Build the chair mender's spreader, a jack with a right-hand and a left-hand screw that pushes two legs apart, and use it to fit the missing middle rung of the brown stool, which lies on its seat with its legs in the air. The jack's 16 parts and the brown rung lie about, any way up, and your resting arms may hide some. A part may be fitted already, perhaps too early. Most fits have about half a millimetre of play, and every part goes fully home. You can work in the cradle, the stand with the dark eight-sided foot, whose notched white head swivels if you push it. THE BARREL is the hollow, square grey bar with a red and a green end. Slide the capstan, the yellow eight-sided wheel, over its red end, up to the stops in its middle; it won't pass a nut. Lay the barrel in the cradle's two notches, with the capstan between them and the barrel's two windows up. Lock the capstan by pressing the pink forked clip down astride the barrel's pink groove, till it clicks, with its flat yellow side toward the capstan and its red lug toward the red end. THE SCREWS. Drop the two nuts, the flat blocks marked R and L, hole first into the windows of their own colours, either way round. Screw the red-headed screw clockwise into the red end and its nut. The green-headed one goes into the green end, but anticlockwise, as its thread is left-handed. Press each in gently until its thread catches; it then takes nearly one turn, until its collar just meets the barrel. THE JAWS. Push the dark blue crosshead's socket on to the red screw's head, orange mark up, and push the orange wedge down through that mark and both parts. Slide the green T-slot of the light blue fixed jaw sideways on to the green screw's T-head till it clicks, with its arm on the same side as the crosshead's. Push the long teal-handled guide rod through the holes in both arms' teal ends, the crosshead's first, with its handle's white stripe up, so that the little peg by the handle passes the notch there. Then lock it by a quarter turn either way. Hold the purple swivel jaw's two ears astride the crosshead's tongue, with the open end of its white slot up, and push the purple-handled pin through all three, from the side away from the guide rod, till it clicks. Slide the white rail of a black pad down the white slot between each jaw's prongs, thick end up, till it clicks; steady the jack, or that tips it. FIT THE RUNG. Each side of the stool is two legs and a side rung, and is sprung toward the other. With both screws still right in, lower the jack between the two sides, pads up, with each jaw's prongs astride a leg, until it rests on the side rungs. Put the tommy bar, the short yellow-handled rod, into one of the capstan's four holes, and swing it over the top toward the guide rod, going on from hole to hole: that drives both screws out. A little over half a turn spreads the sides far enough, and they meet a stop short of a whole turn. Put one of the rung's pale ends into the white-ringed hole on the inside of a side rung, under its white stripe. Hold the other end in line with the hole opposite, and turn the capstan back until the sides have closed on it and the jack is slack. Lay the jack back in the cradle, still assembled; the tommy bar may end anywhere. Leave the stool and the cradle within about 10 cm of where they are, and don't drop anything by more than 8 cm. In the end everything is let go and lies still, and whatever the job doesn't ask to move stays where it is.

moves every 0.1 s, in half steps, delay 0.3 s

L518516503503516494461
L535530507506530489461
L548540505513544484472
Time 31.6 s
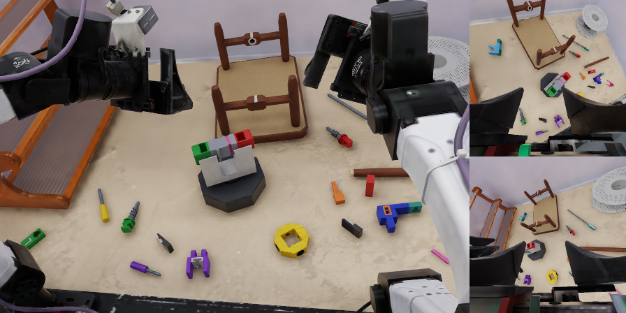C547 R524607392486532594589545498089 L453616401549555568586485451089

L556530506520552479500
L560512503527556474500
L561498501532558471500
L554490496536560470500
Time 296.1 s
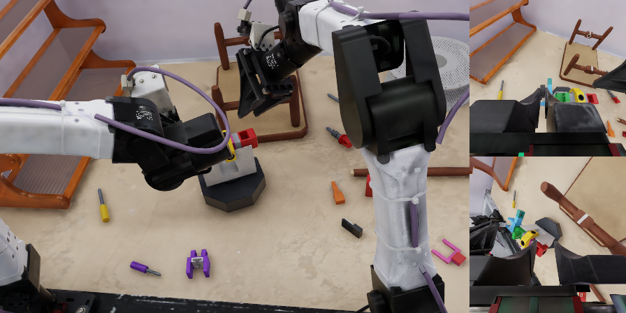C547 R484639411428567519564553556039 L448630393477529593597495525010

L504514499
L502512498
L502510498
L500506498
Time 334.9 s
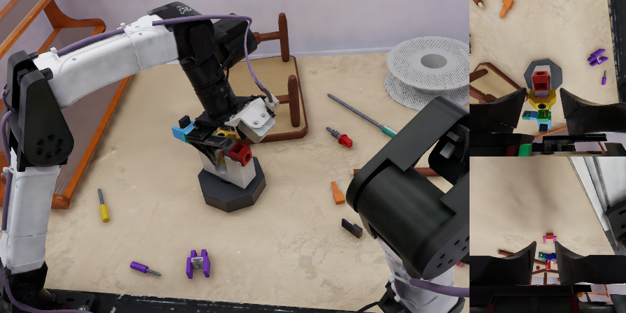C547 R571669340501600501419502441041 L477644390527594477435499424077

R485528491497498506500 L508516501497496508500
R487522494497498506500 L505520505497496508500
R485518493497498506500 L503526507497496508500
R485518491497498506500 L503530507497496508500
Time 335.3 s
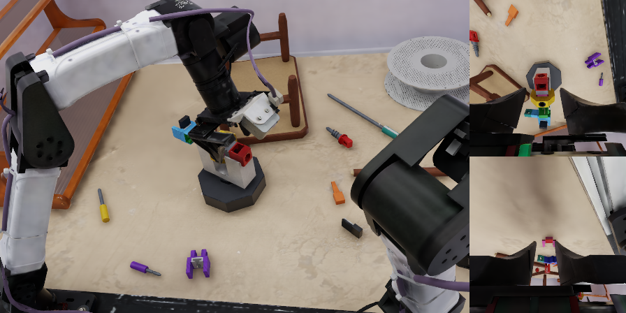C547 R571671340501600501420502440041 L479640388528593478435501424077

R483516491497498508500 L504532509497496508500
R481516490497498508500 L502532509497496508500
R483514491497498508500 L502528509499496506500
R489508494 L503516507
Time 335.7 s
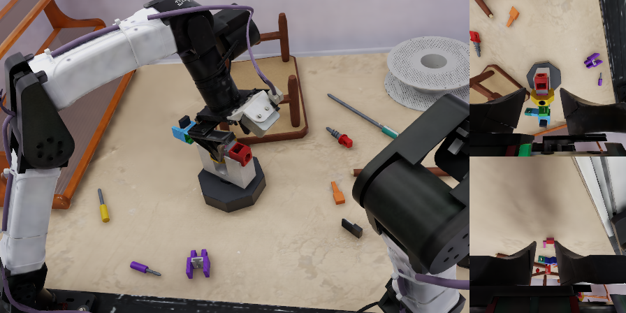C547 R571672340502600501420502440041 L480639388528593478435501424077

R496504497 L501502506
L501498506
L501498504
hold
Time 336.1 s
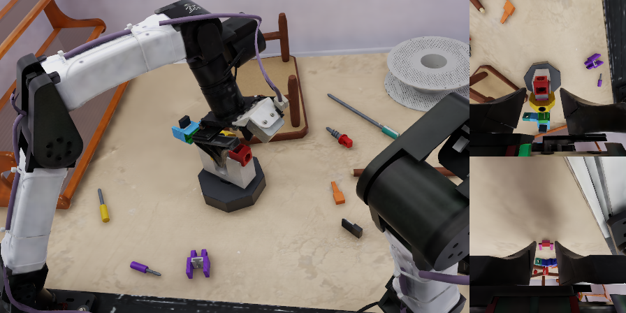C547 R569674339499600500420499440041 L480643388525594476437497423077

hold
R500500502500500500466
R500500502500500500466
R500500502500500500477
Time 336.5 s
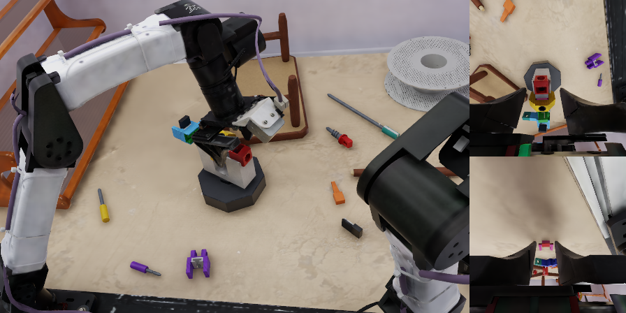C547 R569674339499600500420499439041 L479643388525594477437497422077

R500500502500500500491
R500500502500500500491
R500498502500500500491
R500470500
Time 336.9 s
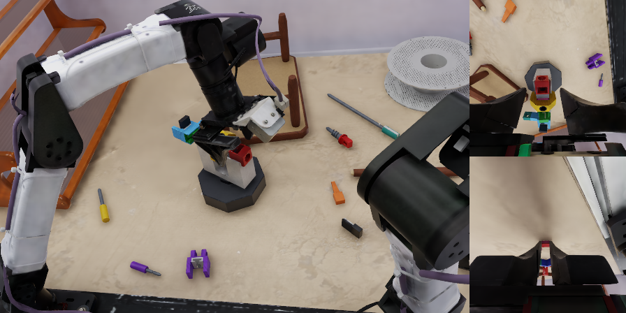C547 R569674339499600500420499439017 L480644389525594477437498422077

R500440498
R502440498
R506450501
R498474498 L500496500
R493486495 L500496500
R498486498 L500496500
R502488498 L500496500
